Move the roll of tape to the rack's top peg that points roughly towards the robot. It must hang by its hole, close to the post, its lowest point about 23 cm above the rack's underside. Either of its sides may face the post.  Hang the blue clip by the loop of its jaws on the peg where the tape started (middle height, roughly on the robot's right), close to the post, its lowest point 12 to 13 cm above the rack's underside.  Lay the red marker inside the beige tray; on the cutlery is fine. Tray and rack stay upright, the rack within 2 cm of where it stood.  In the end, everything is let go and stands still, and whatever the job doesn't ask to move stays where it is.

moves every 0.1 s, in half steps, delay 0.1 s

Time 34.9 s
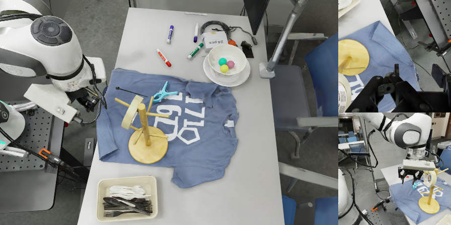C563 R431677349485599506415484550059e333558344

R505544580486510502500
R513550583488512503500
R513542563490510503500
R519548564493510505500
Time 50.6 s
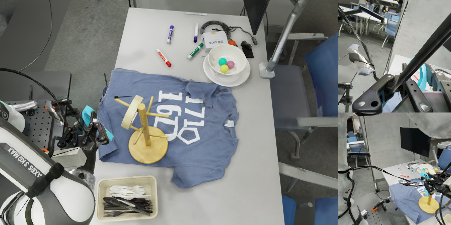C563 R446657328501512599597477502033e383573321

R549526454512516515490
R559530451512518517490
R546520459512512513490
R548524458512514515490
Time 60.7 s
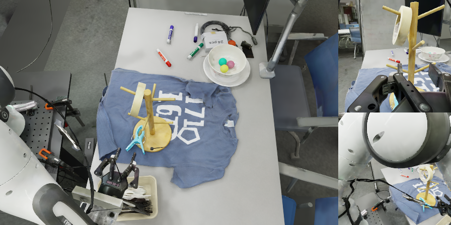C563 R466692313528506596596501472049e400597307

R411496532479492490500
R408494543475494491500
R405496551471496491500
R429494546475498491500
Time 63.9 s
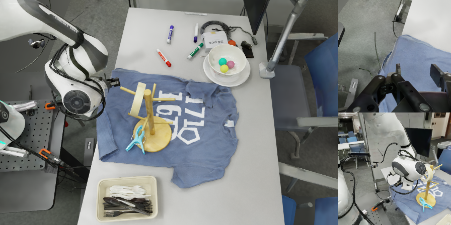C563 R441709394500576565597485518054e374564353

R547526575473494493500
R548532571473494495500
R554536568471492495500
R558536568469492495500
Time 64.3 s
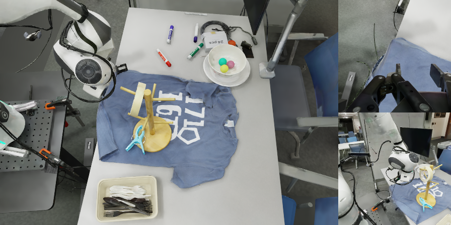C563 R447711407499583556596485524054e377566359

R562536569471492495500
R568534569471492493500
R572532568473492493500
R576532566473494493500
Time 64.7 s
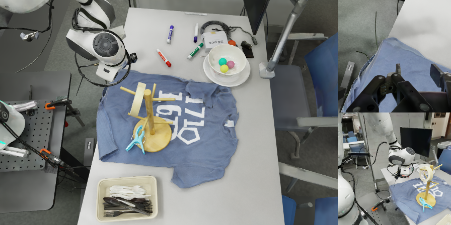C563 R455714417497590544594488531054e383570365

R560526546481496494500
R563526543481496494500
R567526543479494494500
R576524552477494493500
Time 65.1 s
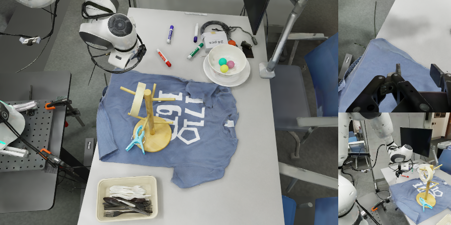C563 R464717425497594534593490536054e388576372

R560520548483494496500
R556520554484494498500
R560522554482492498500
R571522558478490499500
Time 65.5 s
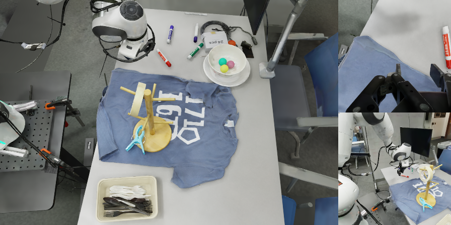C563 R473720432498597525592491539054e392582379

R556518550482492498500
R558520554482492498500
R563522555482492498500
R571522562478490499500
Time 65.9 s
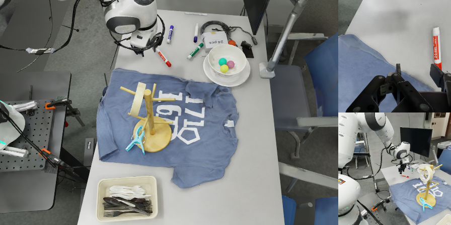C563 R481722439498599516590494543054e395590386

R560518552484492498500
R561526556482492498500
R561534556482492498500
R563536555482492498500
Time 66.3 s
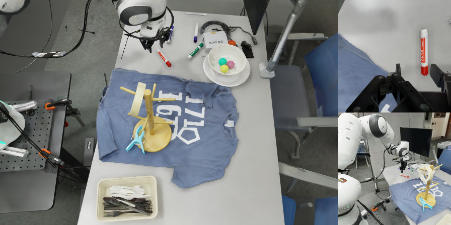C563 R489724446499600507588498547054e399600392

R550530547486492498500
R536540534490494499500
R523546522494496499500
R513546513
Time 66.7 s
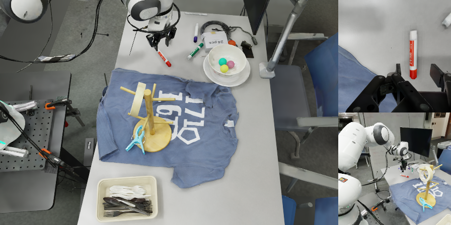C563 R495729451499600501587500549054e402610396

R509542509
R507534509
R505526509
R505520509
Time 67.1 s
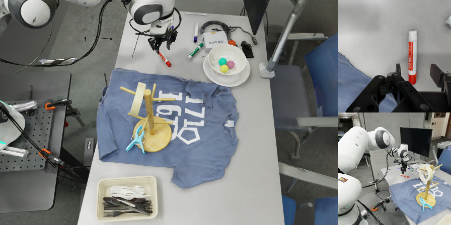C563 R495735452499600500587501549054e404616398

R505518507
R505518507
R503518508
R503514506
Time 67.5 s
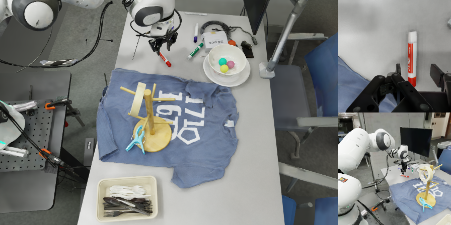C563 R496738452499600499587501549054e404618398

R503508506
R503504506
R503502506
R503500506
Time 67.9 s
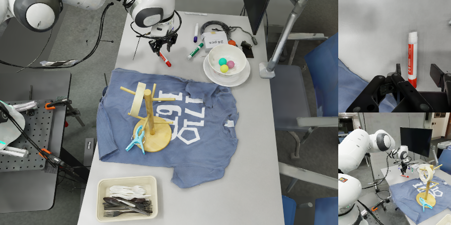C563 R496738452499600499587501549054e404619398

R503502506
R502502504
R500502504
hold
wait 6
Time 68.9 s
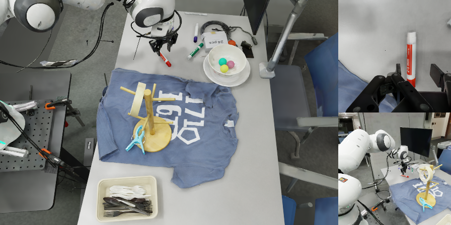C563 R496739452500600499587500550054e404620398

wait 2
R500516498500496500500
R501530494500494500500
R503538490500492500500
R505540489502492500500
R505532491502492500500
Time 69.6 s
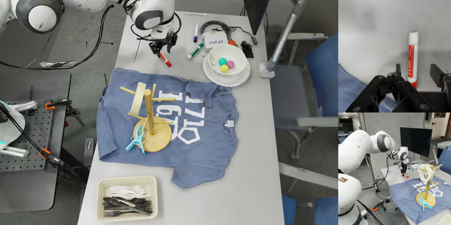C563 R496743452500600500586500551054e405621398

R505522493502494500500
R504516498
R504514502
R502516504
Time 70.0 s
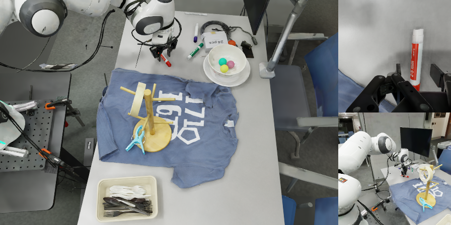C563 R496747450500600500585500553054e406624398

R502516504
R502514502
R504510502
R504504502
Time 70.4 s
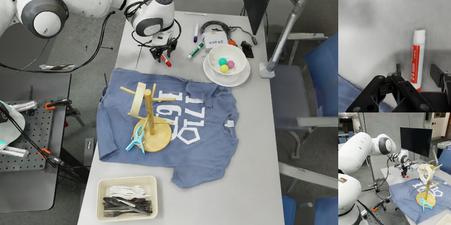C563 R496749450500600500585500553054e406625398

R504500502
hold
R502498502500498500460
R500500502500498500460
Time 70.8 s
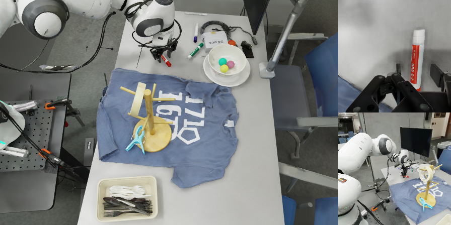C563 R497749451500600500585499553050e406625398

R500502500500498500460
R498502500500500500461
R498502500500500500470
R498500500500500500480
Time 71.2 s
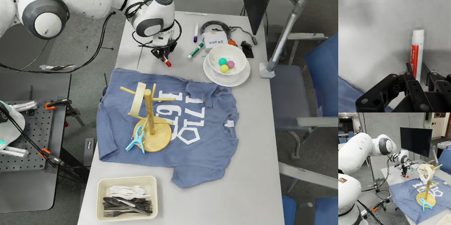C563 R497749451500600500584499554019e406626398

R498500500500500500484
R498500500500500500484
R498500500500500500484
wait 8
R493458493
R488416487498500500490
R464406470498494500490
R440406450496490502490
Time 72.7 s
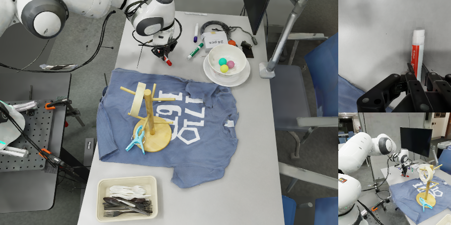C563 R497744451501600502584498554017e405621397

R418420433494488503490
R405436422494486503490
R398446417494486501490
R394450413496484500490
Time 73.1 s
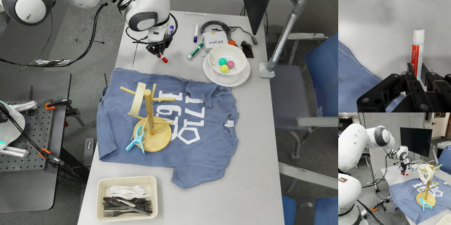C563 R489736445500600501580499560017e401608395

R413456427496488498490
R413454427496488498490
R413452429496486498490
R409450426496484498490
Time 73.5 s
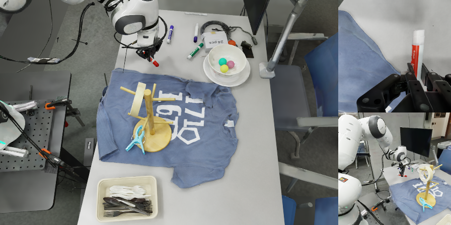C563 R478733437499600501577500564017e396596392

R427454438496488498490
R426452434498486498490
R424452432498486498490
R419450425498484498490
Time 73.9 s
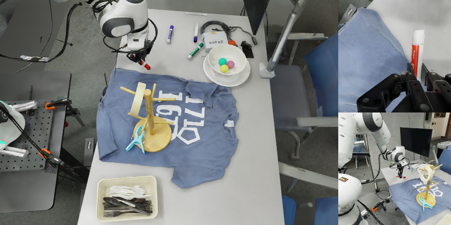C563 R469730430499600501573500569017e391587388

R433456439498488498490
R434456435498486496490
R436456429498484496490
R430456419498482496490
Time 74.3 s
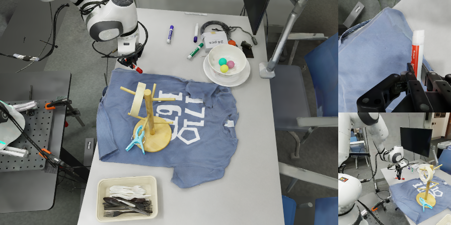C563 R460727422499600500568501573017e386580384

R431456409500482498490
R433456403500482498490
R438456400500484498490
R442458398500484496490
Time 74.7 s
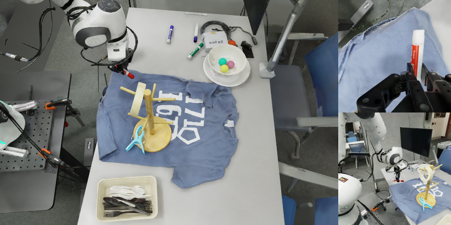C563 R450725411498600500562501579017e381573377

R446460397500482496490
R448462399500482496490
R454464397500482496490
R458466396502482496490
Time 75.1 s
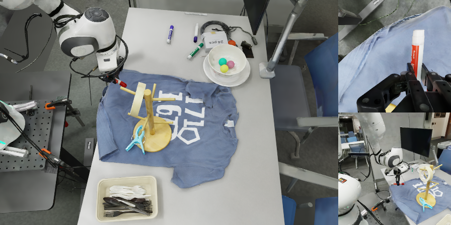C563 R443723398499600499555501583017e377568370

R462468396502482498490
R473470423502488498490
R477472424502488496490
R481476420502486496490
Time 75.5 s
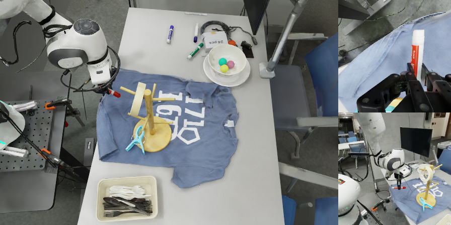C563 R439721385498600500550501587017e373565364

R479478408502484496490
R483480421500488496490
R489478419500488496490
R491478417502486496490
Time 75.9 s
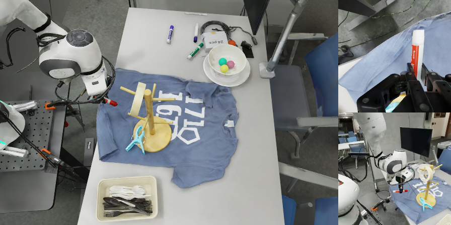C563 R436721374499600499544501590017e371563359

R491480406502484496490
R495480424502488496490
R499482422502488496490
R503482419502486496490
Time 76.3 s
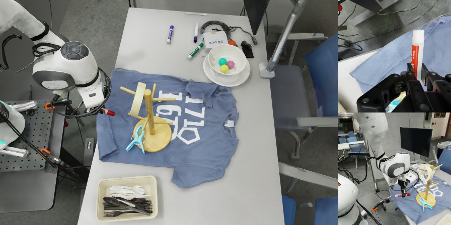C563 R435721362499600499538501592017e370562355

R504484409502484496490
R509486398502482496490
R514486396502482496490
R517486397502484496490
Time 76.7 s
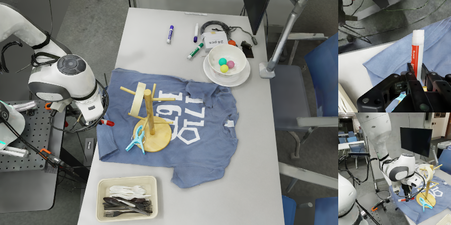C563 R435721348499600499530501595017e370562351

R525488401502484498490
R533490402502484498490
R541494401500484498490
R547498400500484498490
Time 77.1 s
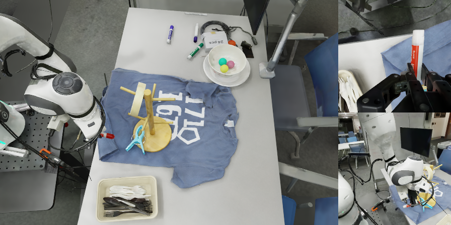C563 R437720335500600501522499598017e372563348

R551502398498484500490
R553504397498484502490
R544504425498490502490
R546506428500490504490
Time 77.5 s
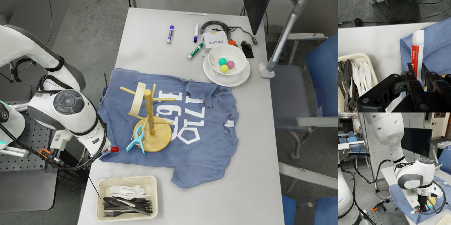C563 R443721321502600499515500599017e376564346

R550506430500488504490
R555504421502486504490
R549504432502488504490
R550504428502488504490
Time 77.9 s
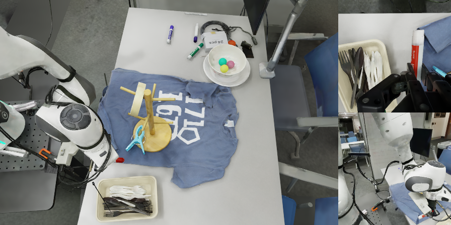C563 R448721311502600499509501600017e382567344

R552504426502488504490
R556504423502488504490
R549504434502490504490
R545504439502490504490
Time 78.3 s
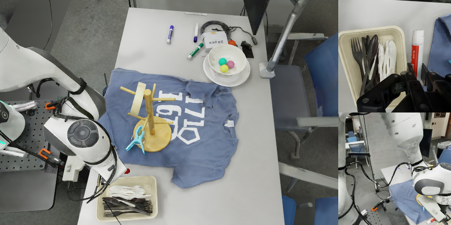C563 R454722301502600499503501600017e387570341

R540504447502492504490
R539502453502492504490
R536500460504494502490
R530500466504494502490
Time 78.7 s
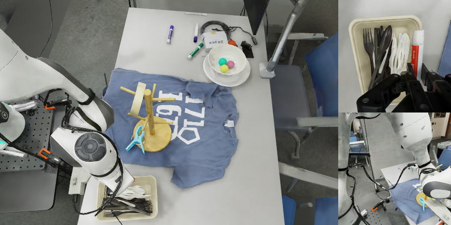C563 R458723294501600498498502600017e390573338

R525498471504496502490
R521498473
R521496475502496504490
R522496477
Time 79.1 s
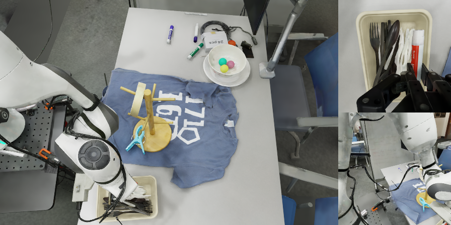C563 R460724291501600499496501600017e392575337

R522496477
R518496480
R512496485
R509494489
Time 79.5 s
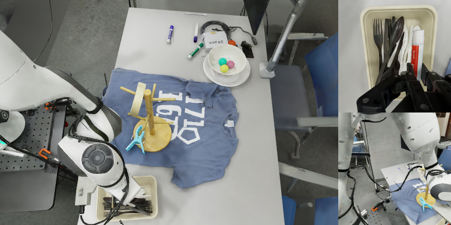C563 R462724289501600499495501600017e394576336

R507494491
R507492493
R507492493
R507492493
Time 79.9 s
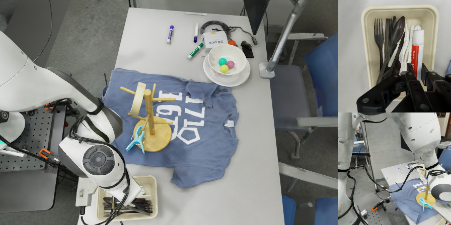C563 R462724288500600499495501600017e394576336

R505496493
R502498496
hold
hold
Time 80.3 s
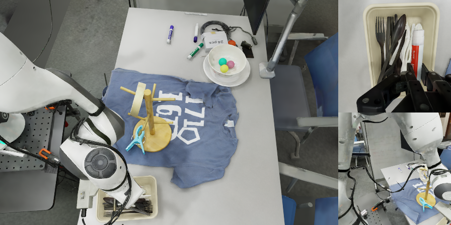C563 R463723288500600500496500600017e394576335

hold
hold
hold
hold
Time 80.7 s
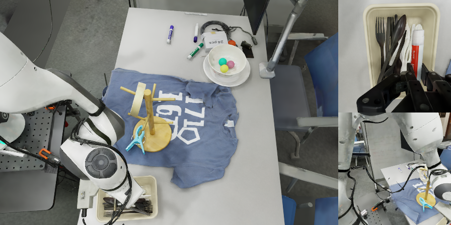C563 R463724288500600500495500600017e395577335

R502528500
R506558499
R506560497
R511580495
R515590492
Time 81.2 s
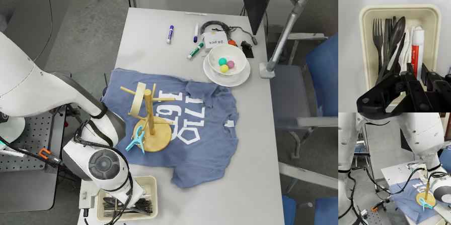C563 R462730288497600501494499600017e398580333

R517572492499502494490
R515558492499502494490
R515542490499502492490
R515526492499502492490
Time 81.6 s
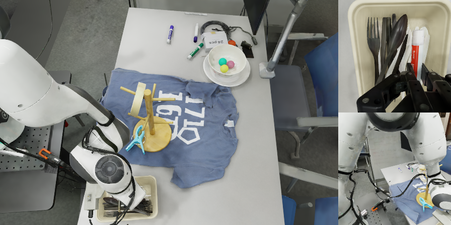C563 R462740288497600501495499600017e403586331

R513518494499500492490
R511510495499500494490
R511506495497500494490
R509504495497502494516
